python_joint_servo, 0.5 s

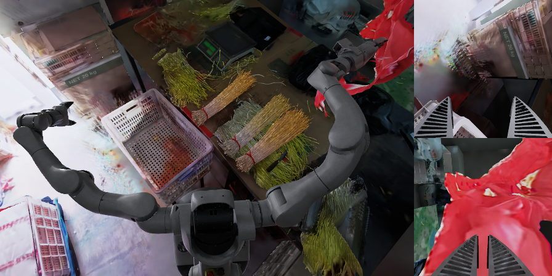R joints 102 -45 -163 -79 65 -62 -22, 635 -766 544, 50 -87 -4, -2 -5 100, 15. L joints -32 78 66 -39 -166 40 56, 615 724 191, 65 8 -75, 76 -6 65, 101. Camera -95 23 1179, 46 -2 -89, -6 -100 -1
right.servo_j([1.783, -0.780, -2.847, -1.386, 1.127, -1.088, -0.377])
right.gripper.move(0.015)
left.servo_j([-0.562, 1.367, 1.156, -0.681, -2.890, 0.706, 0.971])
left.gripper.move(0.101)

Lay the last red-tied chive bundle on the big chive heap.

right.servo_j([1.772, -0.770, -2.823, -1.403, 1.150, -1.064, -0.389])
right.gripper.move(0.013)
left.servo_j([-0.566, 1.371, 1.164, -0.683, -2.895, 0.702, 0.971])
left.gripper.move(0.102)
